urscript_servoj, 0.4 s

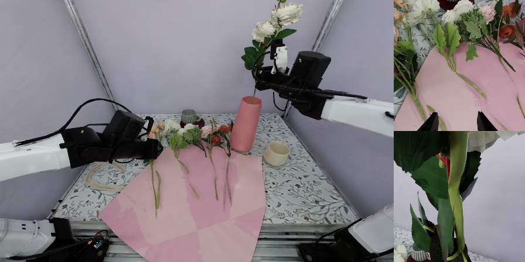R joints 21 91 78 15 0 0, 477 -209 399, 93 36 5, 36 -93 0, 2. L joints -45 73 54 -27 -12 -31, 280 173 180, 64 -32 -70, -24 -95 22, 39. Camera -91 8 579, 77 2 -64, 2 -100 -1
servoj([0.3687, 1.5796, 1.3538, 0.2648, 0.0037, 0.0034]) # right
rq_move(250) # right
servoj([-0.7776, 1.2817, 0.9428, -0.4644, -0.2157, -0.5410]) # left
rq_move(148) # left

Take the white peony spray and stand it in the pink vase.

servoj([0.3826, 1.6459, 1.2954, 0.2756, 0.0193, -0.0348]) # right
rq_move(255) # right
servoj([-0.7966, 1.4469, 1.0980, -0.7948, -0.3104, -0.8402]) # left
rq_move(147) # left
